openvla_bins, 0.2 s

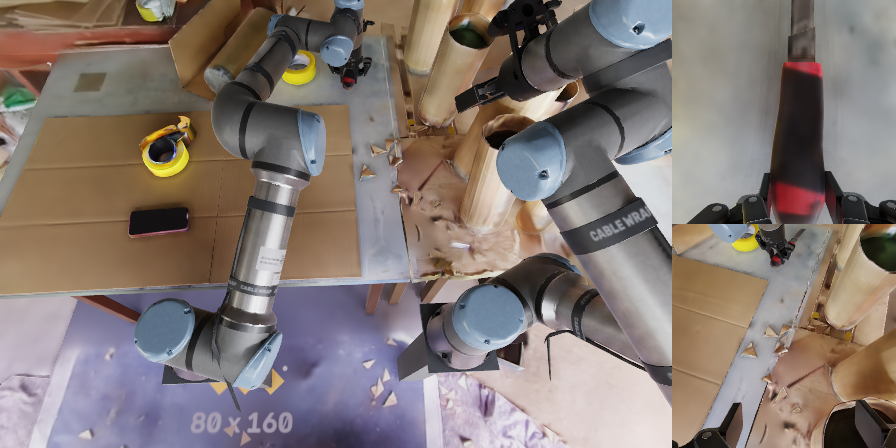R 265 -229 697, -17 -2 98, 92 -35 16, 87. L 43 -479 1241, 3 30 95, 99 12 -7, 44. Camera 928, -1 -45 -89

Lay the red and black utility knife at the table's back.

128 128 128 128 128 128 255 128 130 132 128 128 128 10
